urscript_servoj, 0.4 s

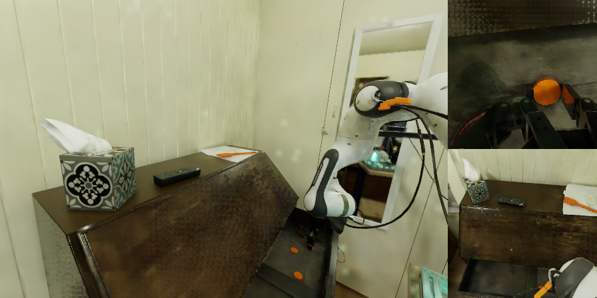R joints -33 42 3 -135 8 180 -44, 403 -233 35, 4 1 -100, -11 99 0, 38. Camera 190 591 634, 69 -69 -22, -70 -72 6
servoj([-0.5705, 0.7312, 0.0572, -2.3559, 0.1355, 3.1452, -0.7598])
rq_move(146)

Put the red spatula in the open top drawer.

servoj([-0.5418, 0.4857, 0.0365, -2.4509, 0.1325, 2.9902, -0.7415])
rq_move(91)
